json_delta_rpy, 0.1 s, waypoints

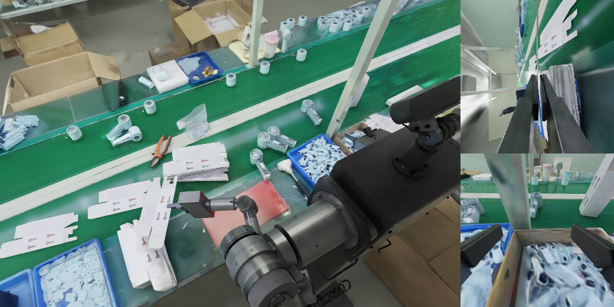R 365 -419 125, 92 0 -39, 0 -100 0, 80. L 424 478 128, 55 77 -31, -12 -29 -95, 2. Camera -120 513 1137, 52 -29 -80, -48 -88 0

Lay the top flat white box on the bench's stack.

{"left": {"position": {"x": -62.1, "y": 89.2, "z": -13.4}, "rotation": {"roll": 3.6, "pitch": 1.6, "yaw": 26.0}, "grip": 0.00}}
